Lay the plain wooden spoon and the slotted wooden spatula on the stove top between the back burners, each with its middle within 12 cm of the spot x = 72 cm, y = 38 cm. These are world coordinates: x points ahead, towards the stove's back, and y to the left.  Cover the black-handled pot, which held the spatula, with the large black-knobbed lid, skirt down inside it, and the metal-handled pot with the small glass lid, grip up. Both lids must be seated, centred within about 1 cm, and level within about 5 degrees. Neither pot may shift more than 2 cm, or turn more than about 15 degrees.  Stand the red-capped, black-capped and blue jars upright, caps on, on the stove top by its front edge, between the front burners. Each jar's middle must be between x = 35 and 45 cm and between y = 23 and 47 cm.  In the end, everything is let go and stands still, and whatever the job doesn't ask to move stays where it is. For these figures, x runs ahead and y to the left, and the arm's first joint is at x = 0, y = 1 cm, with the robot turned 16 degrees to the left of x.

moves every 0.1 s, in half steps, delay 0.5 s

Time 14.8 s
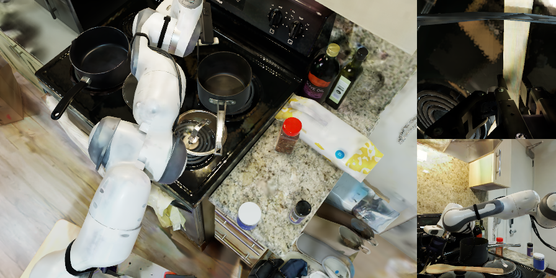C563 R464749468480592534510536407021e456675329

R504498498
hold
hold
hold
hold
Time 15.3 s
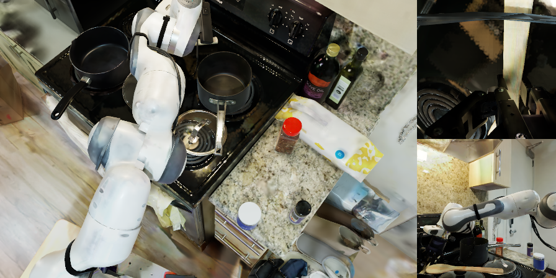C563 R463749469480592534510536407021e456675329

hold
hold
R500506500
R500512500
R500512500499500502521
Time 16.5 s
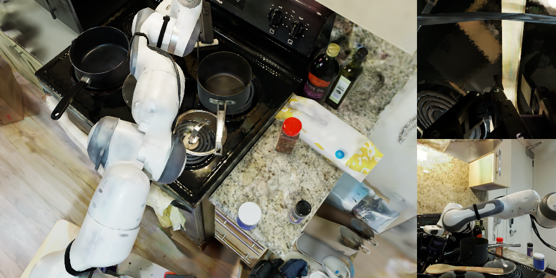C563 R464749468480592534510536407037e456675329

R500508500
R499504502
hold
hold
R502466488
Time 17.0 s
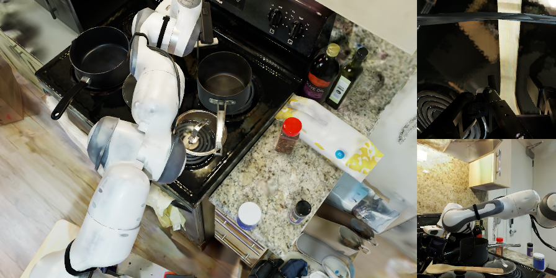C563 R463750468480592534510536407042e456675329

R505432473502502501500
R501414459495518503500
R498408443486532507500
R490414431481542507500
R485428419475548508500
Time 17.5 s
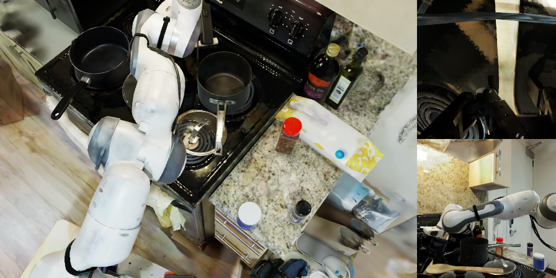C563 R463750468480592534510536407042e455674328

R484438411472550508500
R484444408471552507500
R483446405471552507507
R482448404472552505507
R482450401472552505508
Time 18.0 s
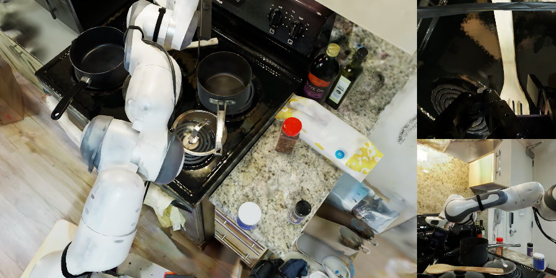C563 R463736465483592534491533406042e454665324

R483450399472552505500
R483452396474552507500
R483454396474552507500
R483458396474552507500
R481460395474552507500
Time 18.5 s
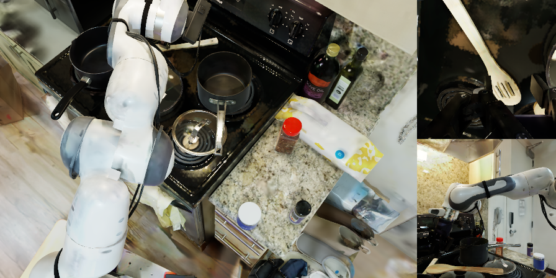C563 R460727454487596526463520409050e450654319

R478464395474552507500
R478466395474552507500
R477470394474552507500
R475474393474554507500
R472482393475554505500
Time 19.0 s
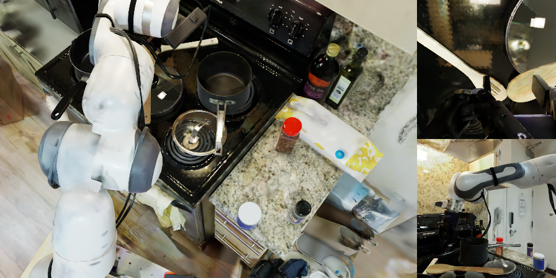C563 R457719441490598517435506425052e446645311

R471488392475552505500
R470498396476550506500
R472506406479544506500
R476510417481538505500
R480516431483530504500
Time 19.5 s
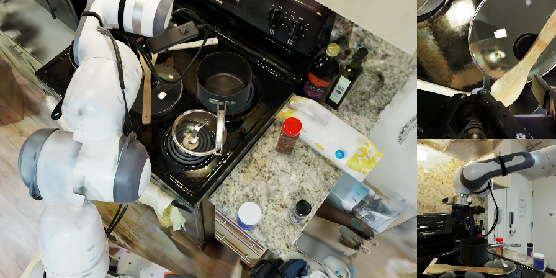C563 R454714426488599506412492454052e442637304

R482516443485524503500
R483516455487518503500
R485514462490514502500
R486512464492514501500
R486510467492512501500
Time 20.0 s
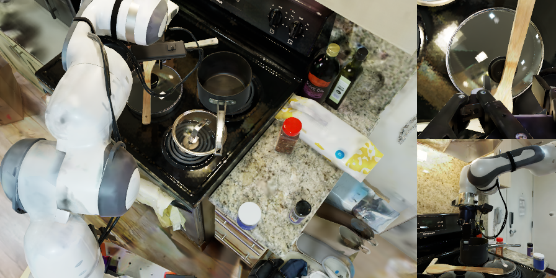C563 R449715414485599499403485480052e440633298

R487508468494512500500
R489504473494510500500
R492500478497508500500
R494496482
R494494485
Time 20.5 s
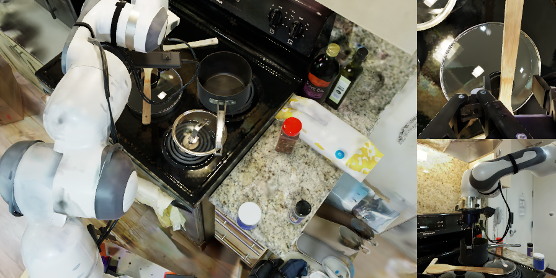C563 R448719410484599496402483489052e439632296

R494494485
R493494486
R495496488
R496496492
R498498496
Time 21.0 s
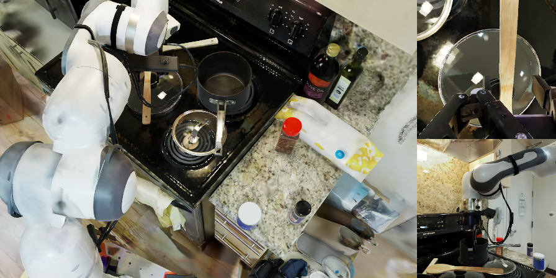C563 R447721409483598494402482494052e439632296

hold
hold
R500504503
hold
hold
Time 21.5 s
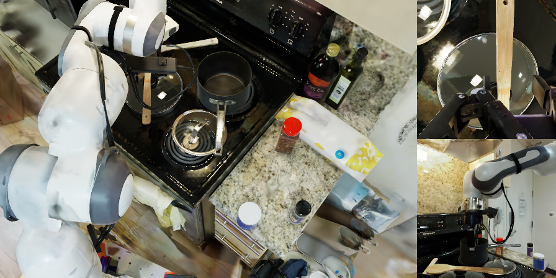C563 R446720407483598494402483495052e438631294

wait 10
R497522500
R494538500499498502500
R494550498
R494542495
R494536495
R495528493
R495524493
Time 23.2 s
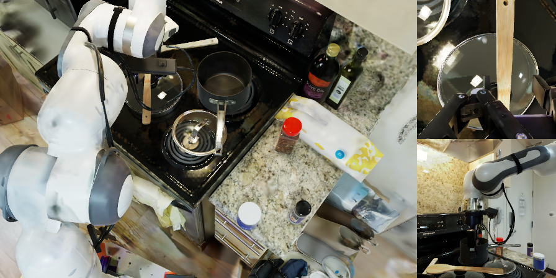C563 R446721407483598494402483495052e438631294

R495522493
R495520493
R498518493
R498516493
R498516493
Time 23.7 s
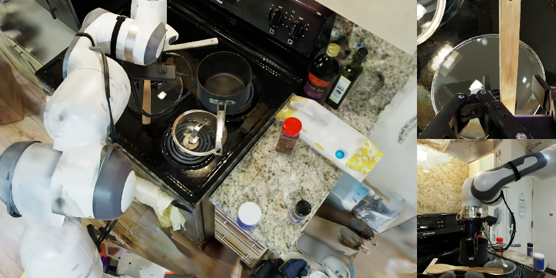C563 R445728407483598494402482495052e439632296

R497512495
R497508495
R498504496500496500460
R500502494500496500460
R500502494500496500460
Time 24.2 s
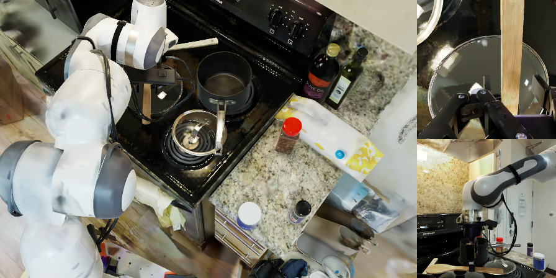C563 R445732407483598494402482495052e439632297

R501502496500496500460
R501502496500498500469
R501500496500498500478
R501500496500498500478
R501500496500500500478
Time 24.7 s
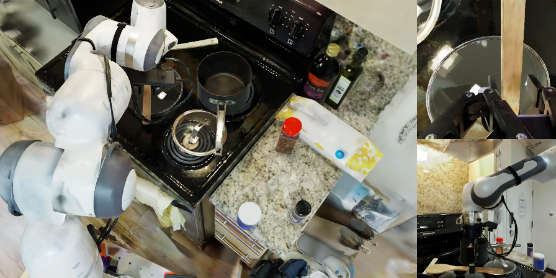C563 R444733406483598493402482495036e439632297

hold
hold
hold
hold
hold
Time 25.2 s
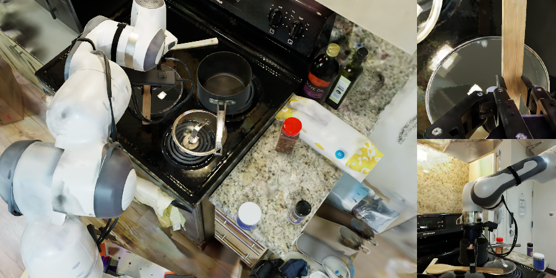C563 R444733406483598493402482494022e439632297

hold
hold
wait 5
R500482513
R501466524
R505450544500514500490
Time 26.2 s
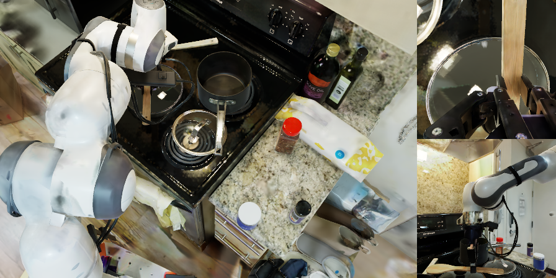C563 R444733406483598493402482494022e438632297

R508438562498528499490
R512438576497542500490
R513448584496548502490
R514462593496552502490
R515474597495554503490
R518484599495554503490
R520488600495554503490
R523496600495554503490
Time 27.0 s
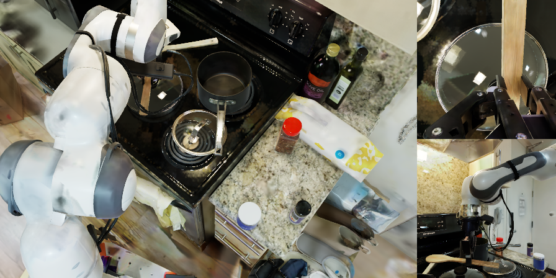C563 R447724413483599499402483511022e439633299

R524502599495554503490
R525510597495554503490
R528516594495554503490
R530524588495556503490
R533530585495556503490
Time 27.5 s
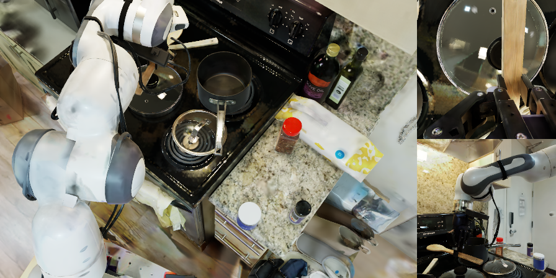C563 R451722426483598504410482540022e441638306

R535538579496554502490
R536542575496554502490
R538550566497554500490
R539554562500556500490
R537560555500556500490
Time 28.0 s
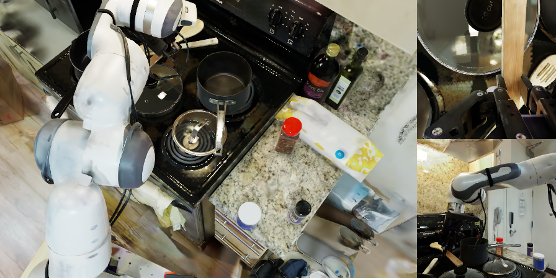C563 R458725440484598510432482571022e443649316

R535560548500554500490
R522544539501540498490
R516540534501536498490
R511536530501532498490
R508534528501530498490
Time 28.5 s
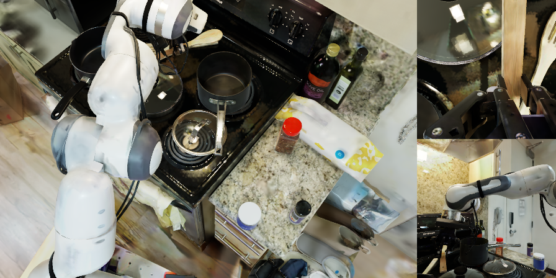C563 R466735448487598513461483590022e445658323

R506532524501526498490
R503530521501518498490
R499526517501512498490
R497524516500508500490
R497524513
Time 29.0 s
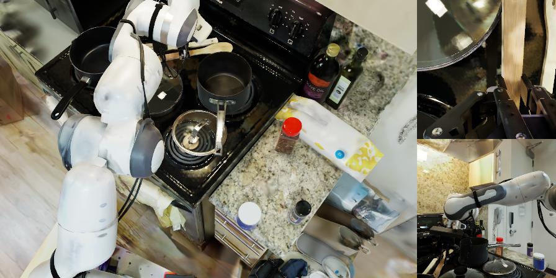C563 R470743451490598515481484597022e445662326

R497524513
R497522513
R496516515
R494510513
R494506513
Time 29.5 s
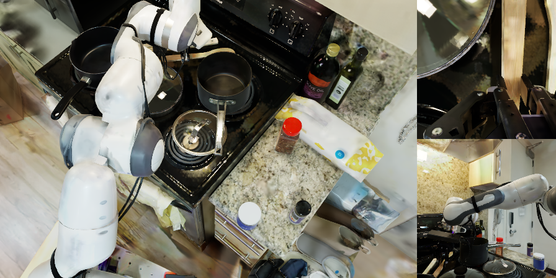C563 R472748452492598515490484598022e445664327

R494504513
R494504513
R495504512
R498504512
R499502510
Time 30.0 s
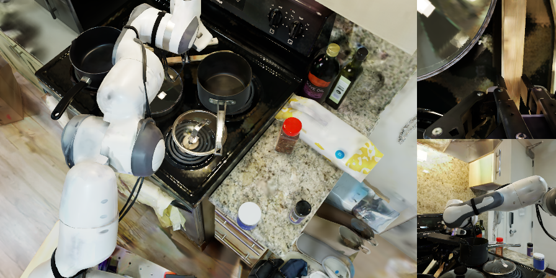C563 R472750452492598515491484598022e445665328

R501500508
R502500504
hold
hold
hold
hold
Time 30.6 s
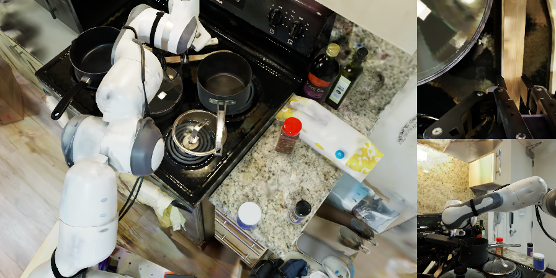C563 R471750453492598516492484598022e444666328

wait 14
R500504500
R500510500
R500510500502500501520
R500510500502500501520
R500508500500500500520
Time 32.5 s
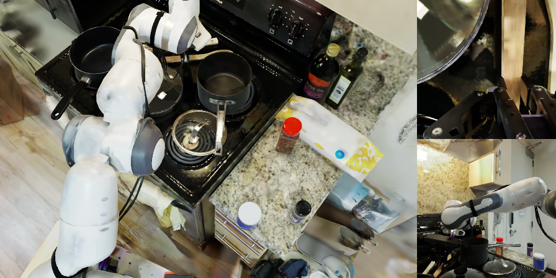C563 R471751454492598516492484598022e444667329

R503506500501500498512
R503506500
R503506500
R502504501
R503502503
R502500504
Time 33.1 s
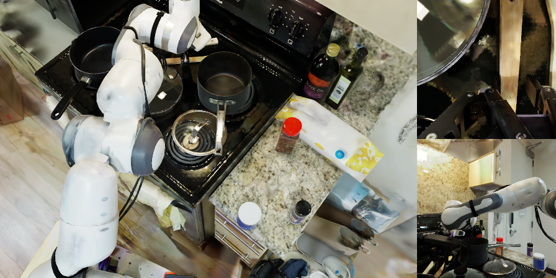C563 R471751454492598516492484598040e444667329

hold
hold
hold
R498464490
R497430479
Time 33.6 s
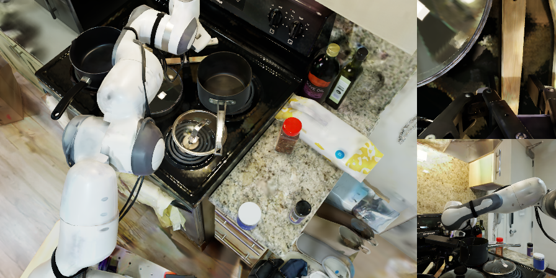C563 R471752453492598516492484598042e444667329

R485398462500484494500
R475380440497468487500
R459380418493456481520
R447388401490450478520
R437402389490448478533
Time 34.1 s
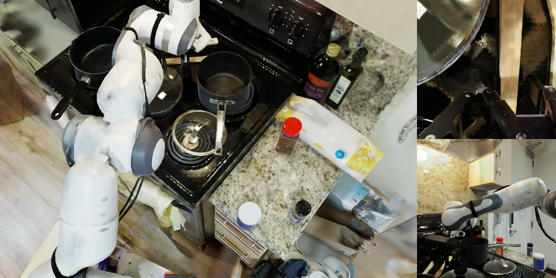C563 R471750454492598517492482598042e444664327

R433414381490448478524
R436432381490452478522
R438446385491456479513
R447460398494462482505
R449478405496462483500
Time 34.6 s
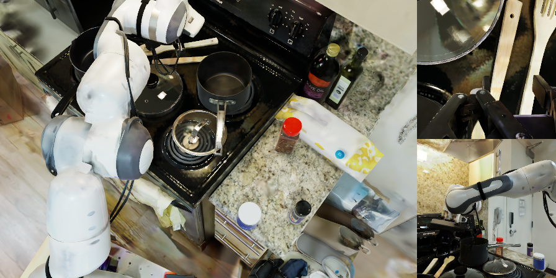C563 R466730448497598518471482594058e440652320

R453492413499464483500
R456500421497468485500
R466500438499474486500
R477508452499478489500
R487516466501482490500
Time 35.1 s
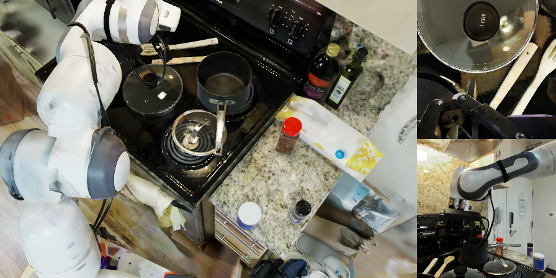C563 R453718431505599515442491581084e433636304

R495520475501484490500
R497520482499486492500
R496514486501488493500
R496510489501488493500
R496506489501488493500
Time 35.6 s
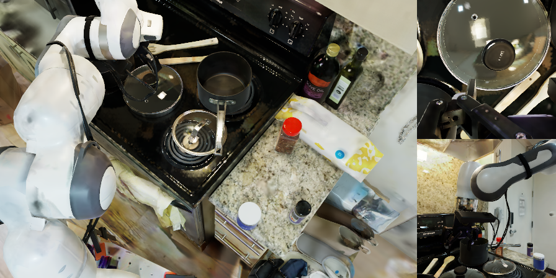C563 R446719421508599514431495572084e431630295

R496506489501490493500
R495504491501490493500
R498500493502492494500
R500494497501494496500
R503490497501496496500
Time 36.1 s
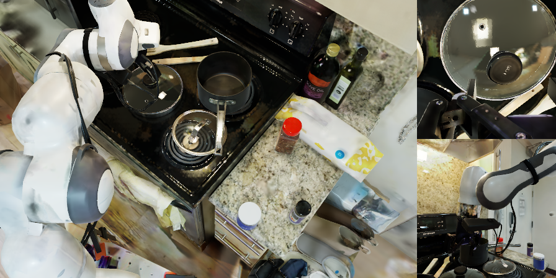C563 R445724418510598515426497567084e430629293

R503488500
R503488500
R503490500
R503492500
R501494498
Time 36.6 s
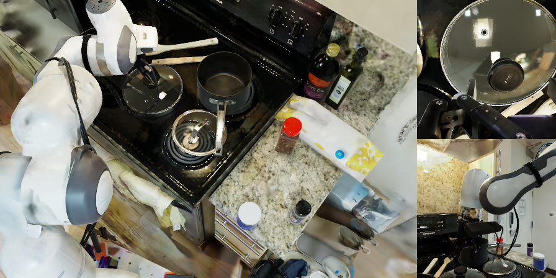C563 R444727417511598515424498565084e430629292

hold
hold
hold
hold
R502522504
